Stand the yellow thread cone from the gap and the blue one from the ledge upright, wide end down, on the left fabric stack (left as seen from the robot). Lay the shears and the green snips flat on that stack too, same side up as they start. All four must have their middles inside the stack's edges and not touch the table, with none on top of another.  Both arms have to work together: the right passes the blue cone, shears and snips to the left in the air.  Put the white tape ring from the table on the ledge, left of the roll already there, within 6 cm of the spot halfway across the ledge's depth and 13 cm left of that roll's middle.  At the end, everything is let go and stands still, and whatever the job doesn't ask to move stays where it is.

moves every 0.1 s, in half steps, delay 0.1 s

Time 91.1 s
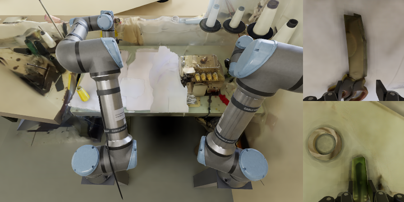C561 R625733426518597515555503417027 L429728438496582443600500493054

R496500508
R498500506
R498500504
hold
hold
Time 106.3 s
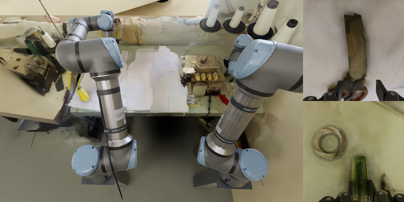C561 R624732427519597516555503416027 L429727438496582443600500494054

L600332437506446498500
L635276409504428498500
L617312420504438498500
L636284397500428496500
L601342421498446498500
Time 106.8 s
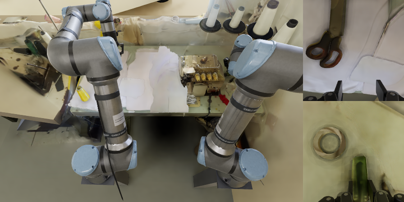C561 R624732427519597516555503416027 L443704429512583446598499520054

L624310397496436496500
L641288376492426494500
L616326394492440496500
L627314379490434493500
L623322375486436493500
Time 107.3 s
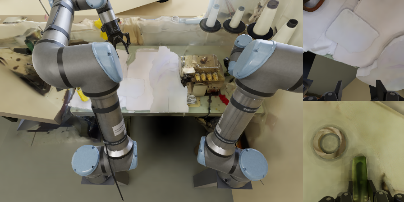C561 R624732427519597516555503416027 L461676414531582451586498552054

L617334376486438493500
L596364395486450493500
L566406426490466495500
L539444454494480496500
L521470475496490498500
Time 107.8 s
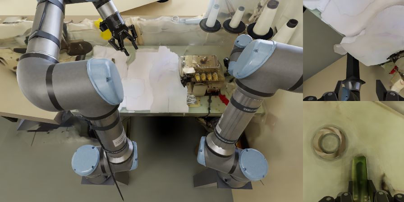C561 R624732427519597516555503416027 L476654398546578457568500574054

L511486489
L506494494
L504496496
L502498498
hold
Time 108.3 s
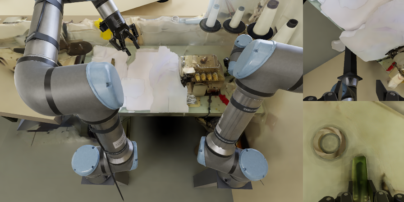C561 R624732427519597516555503416027 L478651396548577458565500576054

hold
hold
hold
hold
hold
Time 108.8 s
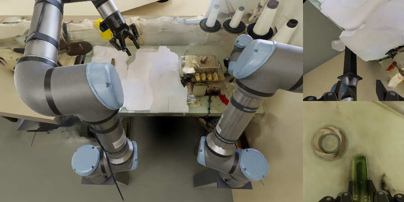C561 R624732427519597516555503416027 L478651396548577458565500576054

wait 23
R498498494500496504490
R493494480501486510490
R486486459507472518490
R477480439511458527490
R470472430518448531490
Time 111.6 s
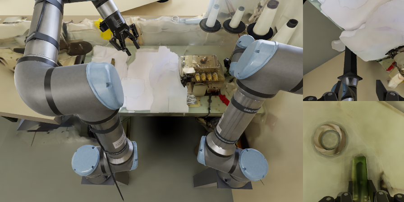C561 R623731425514597517559506419027 L478651396548577458565500576054

R468468430522448529490
R471470444521456523490
R478478461515470515490
R487486477510482509490
R493492488506490504490
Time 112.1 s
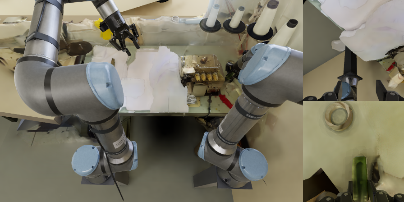C561 R619727417496596527574521436027 L478651396548577458565500576054

R496496494502494502490
hold
hold
hold
hold
